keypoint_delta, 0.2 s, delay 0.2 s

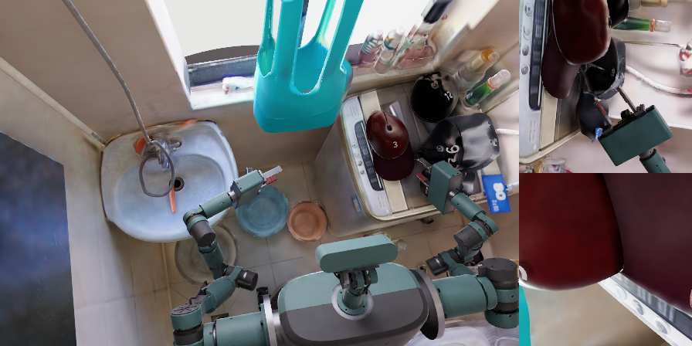R 528 1162 304, -31 62 72, 17 79 -59, 55. L 44 1077 264, 84 23 50, 18 -97 14, 60. Camera 2127, 0 97 24, 100 0 0

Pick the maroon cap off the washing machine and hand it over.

R455503480519520500531517485 L500500500499505499501496501
